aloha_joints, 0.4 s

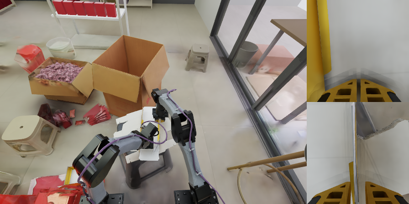R joints 18 144 128 -77 -1 23, 447 -82 522, -7 0 -100, -10 -100 0, 12. L joints -41 104 55 -21 -10 -33, 298 12 505, 36 -8 -93, -12 -99 4, 0. Camera -65 -1 1345, 63 -4 -77, -5 -100 2
[-0.712, 1.815, 0.959, -0.374, -0.177, -0.569, 0.00, 0.308, 2.520, 2.230, -1.345, -0.023, 0.408, 0.13]

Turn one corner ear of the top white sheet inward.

[-0.704, 1.880, 0.965, -0.424, -0.163, -0.562, 0.00, 0.308, 2.521, 2.224, -1.341, -0.020, 0.404, 0.10]
